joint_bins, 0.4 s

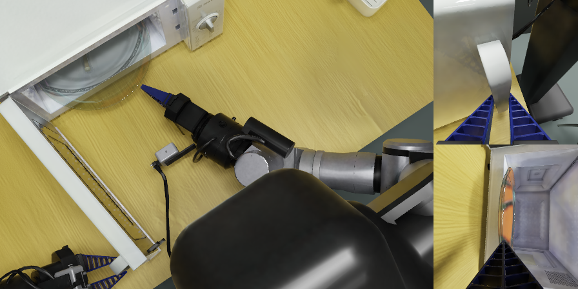R joints -14 -24 50 -85 -90 -28 115, 452 -41 69, 89 42 -19, 17 8 98, 0. L joints -32 89 -67 -109 -30 -50 33, 182 173 136, -20 -83 -52, -97 24 -1, 23. Camera 131 0 1116, 14 -9 -99, -56 -83 0

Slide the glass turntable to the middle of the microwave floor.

128 139 130 131 125 125 117 0 128 128 128 128 128 128 128 0
